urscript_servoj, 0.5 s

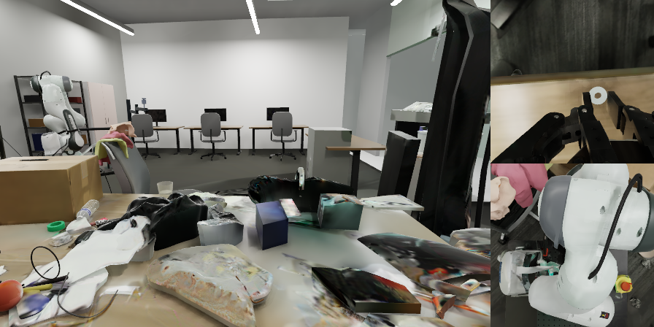R joints -13 26 6 -150 39 180 -5, 403 -80 40, 8 5 -100, 66 75 9, 18. Camera 2338 -58 540, -79 58 -22, 59 80 0
servoj([-0.2256, 0.4550, 0.1119, -2.6166, 0.6853, 3.1363, -0.0912])
rq_move(198)

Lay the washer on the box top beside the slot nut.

servoj([0.2474, -0.0564, -0.4748, -2.7364, 0.0304, 2.7676, 0.6846])
rq_move(255)
